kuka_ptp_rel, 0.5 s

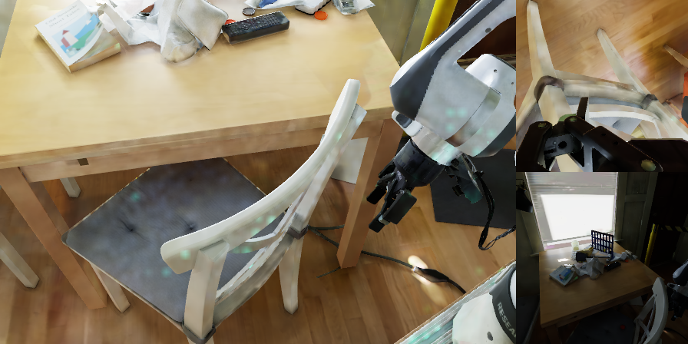R joints -70 45 33 -152 18 172 -102, 305 -59 -82, 5 53 -85, -69 63 35, 88. Camera 8 388 651, 53 -34 -77, -54 -84 0

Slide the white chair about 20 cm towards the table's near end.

PTP_REL {A1 -13.74, A2 23.44, A3 3.90, A4 16.00, A5 -10.66, A6 -11.60, A7 -26.40}
